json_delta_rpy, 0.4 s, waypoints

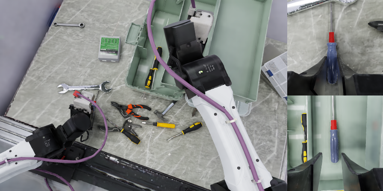R 432 -32 220, 70 -2 -72, 5 -100 8, 32. L 181 239 18, 71 3 -70, 5 -100 1, 17. Camera 160 16 763, 20 6 -98, 33 -95 1

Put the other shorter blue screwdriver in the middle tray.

{"right": {"position": {"x": -69.4, "y": -13.4, "z": 0.0}, "rotation": {"roll": -1.1, "pitch": 1.9, "yaw": 0.2}, "grip": 0.36}, "left": {"position": {"x": -18.9, "y": -6.5, "z": 50.0}, "rotation": {"roll": 0.4, "pitch": 0.7, "yaw": 0.3}, "grip": 0.00}}
